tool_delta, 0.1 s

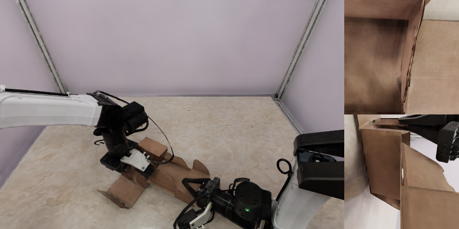R 41 499 281, -79 16 60, -14 -99 7, 1. L -150 521 341, 4 100 -2, -46 0 -89, 1. Camera 580, 0 65 76, 100 0 0

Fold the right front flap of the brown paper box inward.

R501502500499501500499 L499502500499499498499
